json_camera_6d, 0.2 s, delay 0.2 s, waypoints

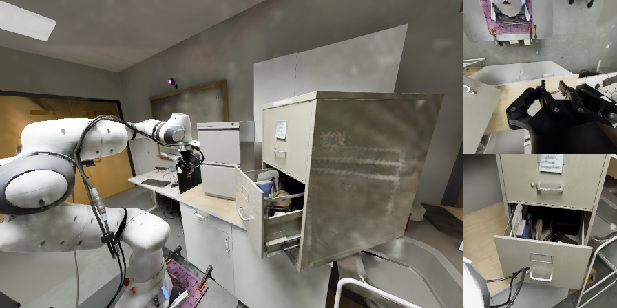R -266 118 814, -6 89 44, -80 -31 52, 37. Camera 686, -4 -97 -23
{"arm": {"position": [-0.266, 0.118, 0.814], "rotation": [-0.603, 0.319, -0.732, -0.795, -0.314, 0.519], "gripper": 0.037}}

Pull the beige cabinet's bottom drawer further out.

{"arm": {"position": [-0.197, 0.088, 0.797], "rotation": [-0.727, 0.297, -0.619, -0.687, -0.281, 0.670], "gripper": 0.038}}
